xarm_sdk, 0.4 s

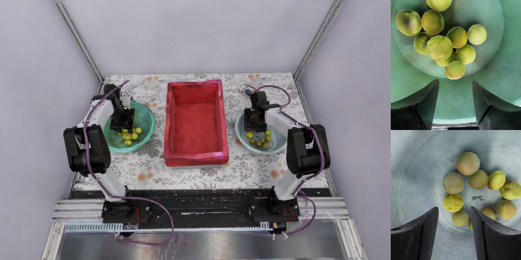R 356 -255 64, 41 -4 -91, -8 -100 1, 47. L 342 343 93, 24 -3 -97, -8 -100 1, 46. Camera -167 17 956, 50 0 -86, -1 -100 -1
right.set_servo_cartesian([356.0, -254.9, 64.0, 179.4, -24.3, -4.3])
right.set_gripper_position(462)
left.set_servo_cartesian([342.4, 343.3, 92.5, 179.6, -14.2, -4.4])
left.set_gripper_position(455)

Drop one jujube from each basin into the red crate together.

right.set_servo_cartesian([354.4, -253.5, 42.5, 180.0, -24.5, -5.7])
right.set_gripper_position(459)
left.set_servo_cartesian([338.9, 342.7, 70.0, 179.6, -14.2, 0.6])
left.set_gripper_position(453)
